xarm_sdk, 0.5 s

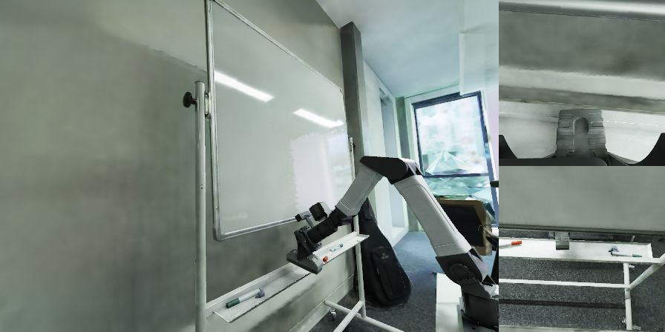R 485 -83 89, 82 3 -58, 5 -100 2, 53. Camera 39 686 392, 69 -72 10, -72 -70 -3
arm.set_servo_cartesian([485.3, -83.2, 89.2, 178.0, -54.7, 4.4])
arm.set_gripper_position(607)

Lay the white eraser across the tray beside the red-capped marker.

arm.set_servo_cartesian([496.9, -145.1, 108.7, 180.7, -58.6, -2.0])
arm.set_gripper_position(141)
